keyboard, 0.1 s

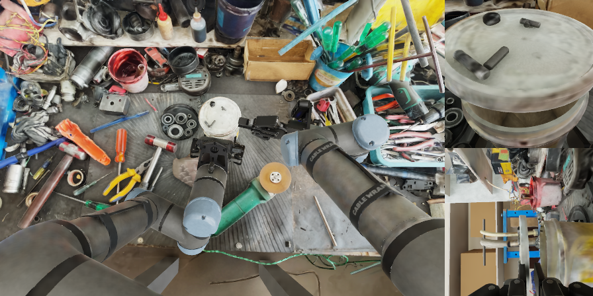R 54 665 248, -97 -1 24, -2 100 -2, 13. L -6 746 236, 13 60 79, 99 0 -16, 84. Camera 793, 0 97 26, 100 0 0

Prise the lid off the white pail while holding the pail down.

R> d12 r1 s1 e1 x13 L> a1 r10 s9 z4
